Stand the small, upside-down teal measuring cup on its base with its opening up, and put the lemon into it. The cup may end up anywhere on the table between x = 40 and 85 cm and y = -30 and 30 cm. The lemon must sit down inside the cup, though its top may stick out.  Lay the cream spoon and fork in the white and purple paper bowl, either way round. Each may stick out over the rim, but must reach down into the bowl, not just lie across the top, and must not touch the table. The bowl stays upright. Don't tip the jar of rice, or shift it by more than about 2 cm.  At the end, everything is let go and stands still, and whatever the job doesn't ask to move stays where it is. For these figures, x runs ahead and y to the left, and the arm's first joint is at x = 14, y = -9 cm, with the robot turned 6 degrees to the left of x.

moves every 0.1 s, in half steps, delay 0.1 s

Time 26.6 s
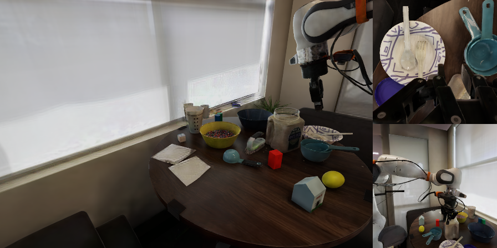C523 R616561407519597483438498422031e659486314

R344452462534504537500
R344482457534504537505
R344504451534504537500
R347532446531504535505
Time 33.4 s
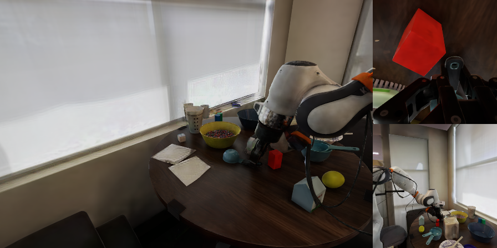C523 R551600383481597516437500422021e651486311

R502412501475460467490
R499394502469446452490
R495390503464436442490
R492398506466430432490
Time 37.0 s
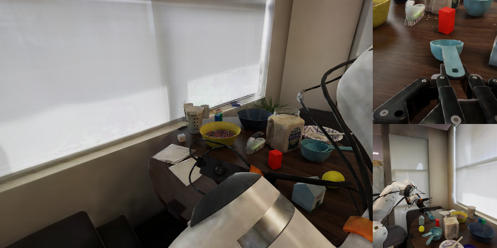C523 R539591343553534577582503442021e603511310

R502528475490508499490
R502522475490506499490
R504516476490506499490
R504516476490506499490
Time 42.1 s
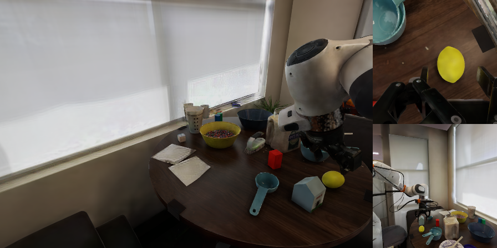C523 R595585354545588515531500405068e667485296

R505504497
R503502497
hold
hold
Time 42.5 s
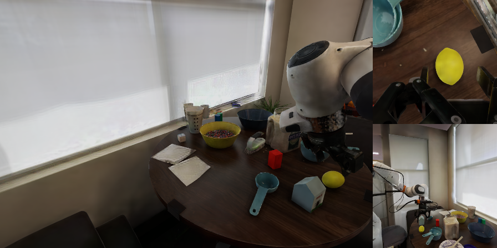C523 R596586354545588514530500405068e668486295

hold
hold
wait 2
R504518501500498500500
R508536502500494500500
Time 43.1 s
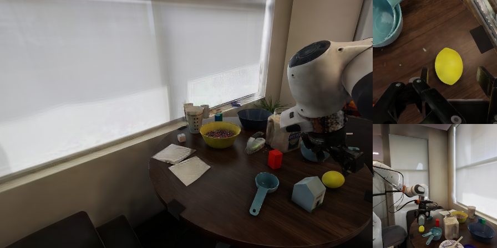C523 R596586354545588514530500405068e668486295

R514554502498492499500
R520564504498490499500
R518558508501490498500
R516548509501490498500
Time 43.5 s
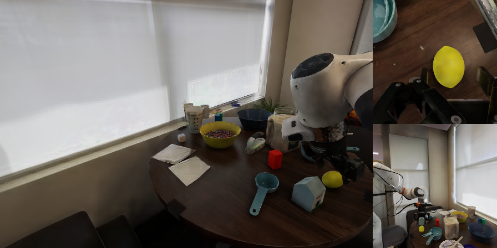C523 R598593353544589514532500405068e668486295

R511528512501492496500
R506514515501492496500
R503504518503492497500
R501500517503494497500
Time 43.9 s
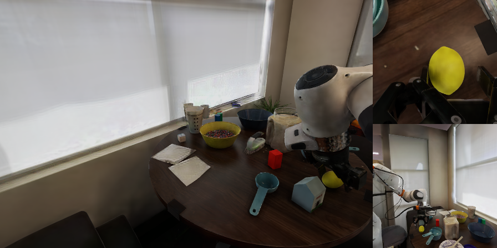C523 R599598352543589514533499406068e668486295

R501500517503494497500
R503500518503494497500
R502500513501494496500
R501502509
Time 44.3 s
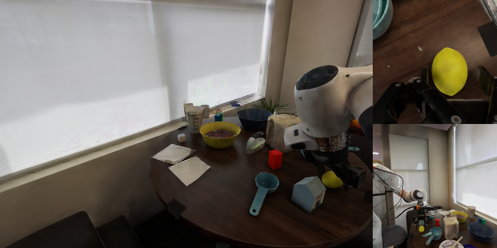C523 R599597354543588517535500406068e668486295

R499502504
R497502501
hold
R496498499
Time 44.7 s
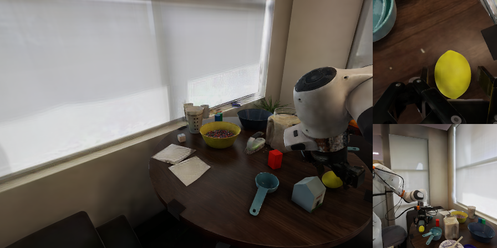C523 R600598354544588517536500407068e667486295

R496498499
R496496499
R496496499
R496498499
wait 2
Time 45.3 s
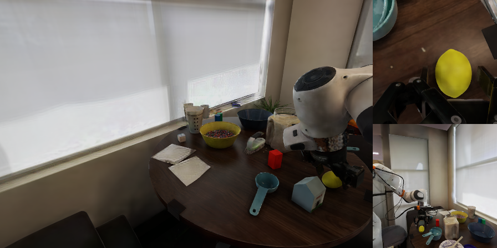C523 R599598354544588517536500407068e667486296

hold
hold
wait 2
R501498498500502500460
R501498498500502500460
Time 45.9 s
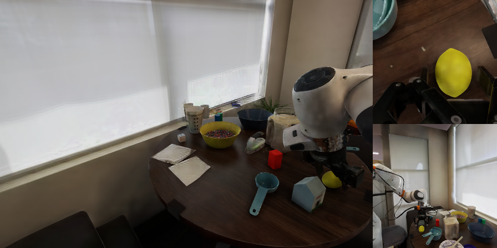C523 R599598354544588517536500407066e667485296

R501498498500502500460
R503498499500502500460
R503500499500502500460
R503500499500502500460
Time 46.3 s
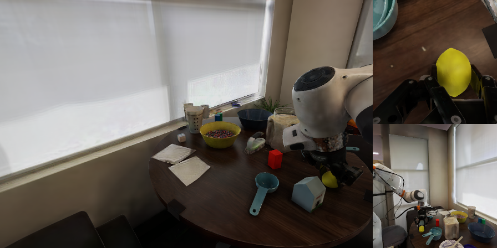C523 R599598354544588517536500407046e667485296

R503500499500502500460
hold
hold
hold
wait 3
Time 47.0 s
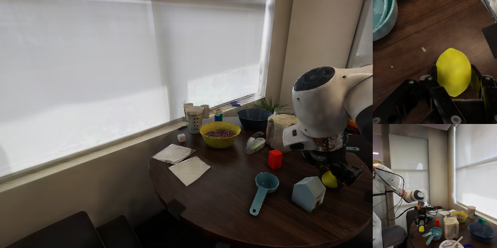C523 R599598355544588517536500407046e667485296

R489486503498500506490
R477474505496500511490
R451450515489500526490
R430432521484500541490
R407418528476500560490
R391412536474500573490
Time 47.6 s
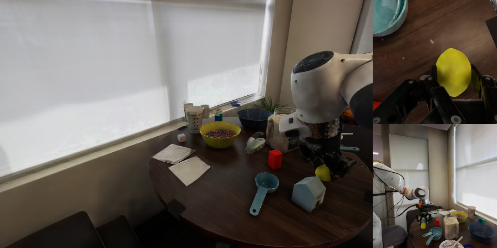C523 R591590357531595510533499406046e669486296

R377426527473500584490
R369440520473500588490
R364470497474498584490
R361492482477498583490
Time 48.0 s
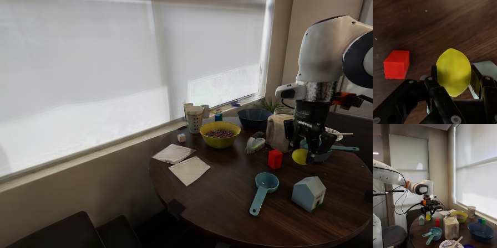C523 R575581361495600496531498405046e674486297

R374516467481500572490
R386532463486500561490
R413536469491500546490
R435534479495500534490
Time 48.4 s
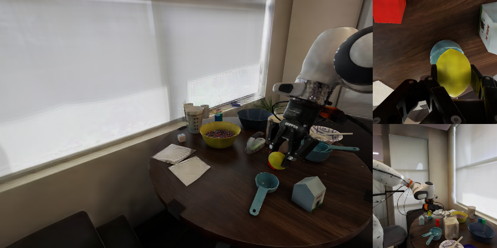C523 R554582355458589483531497405046e675486301

R462522494499500521490
R481512506504502514490
R492504512506502508490
R496502513506502506490
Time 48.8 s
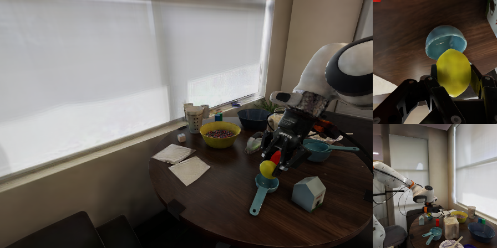C523 R550585352452586481531496405046e673486304

R498502512506500506490
R498502512506500506490
R499502508504500506490
R501504504
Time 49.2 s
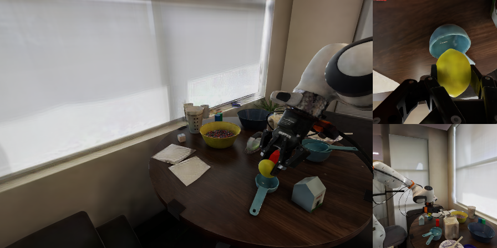C523 R549584354451585483531498405046e673486304

hold
hold
hold
hold
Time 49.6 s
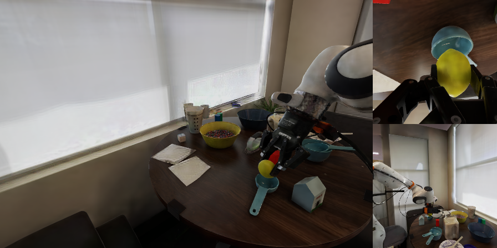C523 R549585354450585483531500405046e673486304

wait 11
R499506496
R499514491
R497524491
R496534492
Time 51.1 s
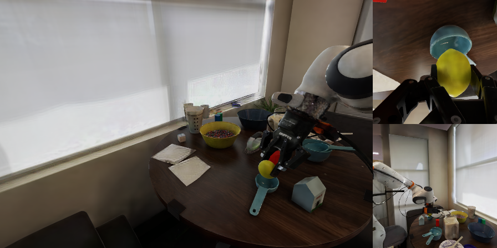C523 R549585353449585483531499405046e673486304

R496538499
R497538503
R496530507503500499519
R496522507503500499519
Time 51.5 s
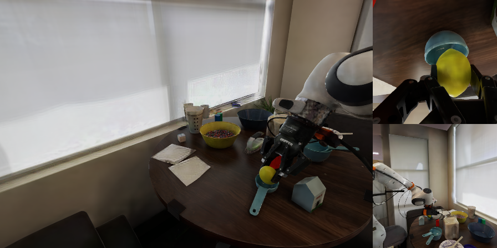C523 R549589352449584483531499405046e672486305

R494514506503500499519
R494510506503500499512
R498500508
R501488509
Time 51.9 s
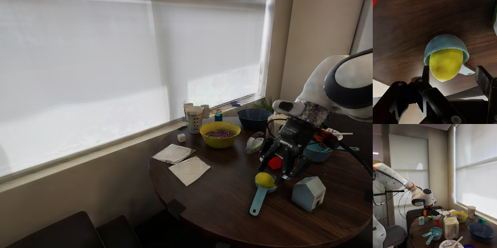C523 R549590352449584483531500405065e672486305

R507466511
R515444513
R523422514
R531406514
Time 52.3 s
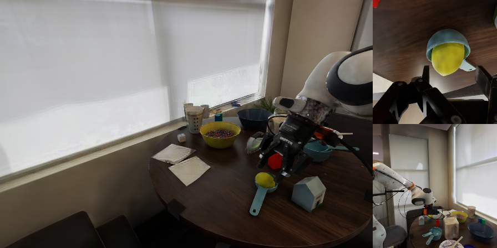C523 R549587353448584484532501405064e674486304

R534406511498502493500
R534414511498502493500
R529444507499502491500
R523472506501502492500
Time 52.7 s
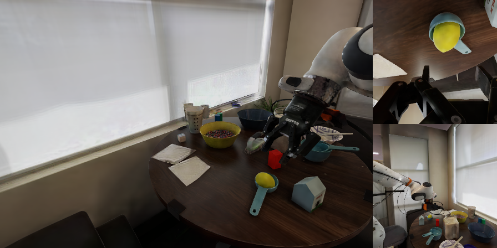C523 R552572354446583483532501405064e681487301

R517492506501502490500
R515502505501502490500
R513504504501502490500
R513504504501502490500
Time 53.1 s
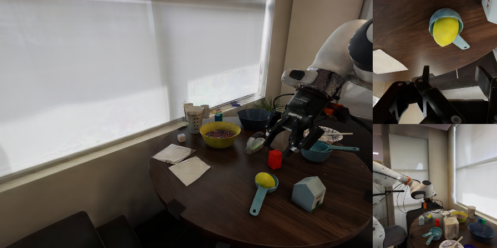C523 R553571354446583483532501405064e683488300

R511502504501502492500
R505498504500500494500
R501496503
R499496502
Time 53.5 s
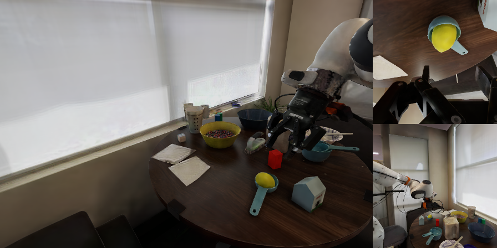C523 R555571354449585483531500405064e683488299

hold
hold
hold
hold
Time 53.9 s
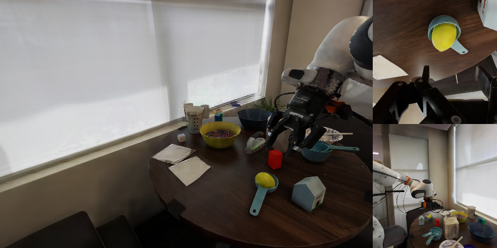C523 R555571354450585483531500405064e682488299

hold
hold
hold
hold
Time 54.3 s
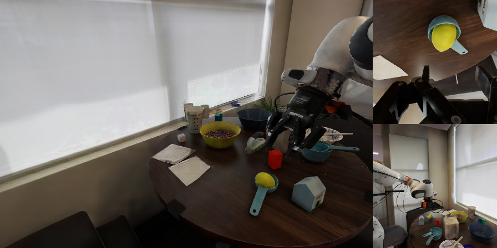C523 R555571354450585483531500405064e682488299

hold
hold
hold
hold
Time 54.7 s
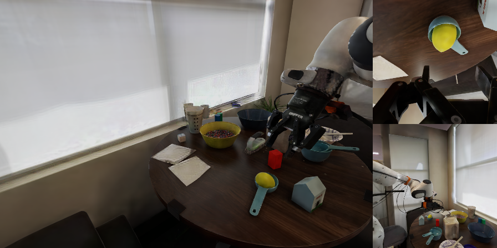C523 R555571354450585483531500405064e682488299

hold
hold
hold
hold
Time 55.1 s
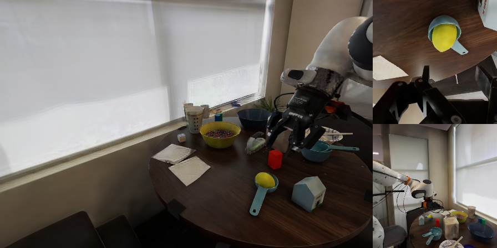C523 R555571354450585483531500405064e682488299

done
